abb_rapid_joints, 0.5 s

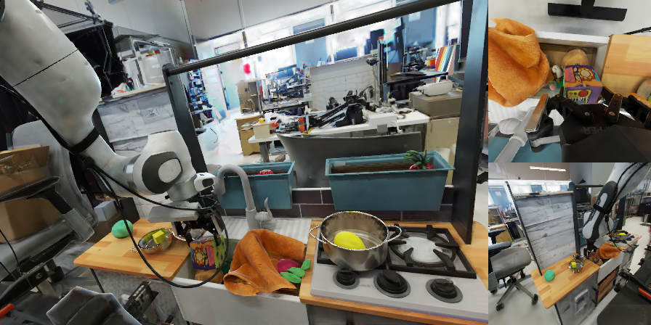R joints 7 64 -6 -92 3 156 -7, 645 1 119, 1 -6 -100, -14 99 -6, 89. Camera 188 -407 537, 85 42 -31, 38 -90 -20
MoveAbsJ [6.6,63.9,-6.3,-91.7,3.5,156.3,-7.0], vmax, fine, tool0;
g_MoveTo 89.0;

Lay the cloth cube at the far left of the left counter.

MoveAbsJ [6.6,63.9,-6.4,-91.7,3.5,156.2,-7.0], vmax, fine, tool0;
g_MoveTo 44.9;
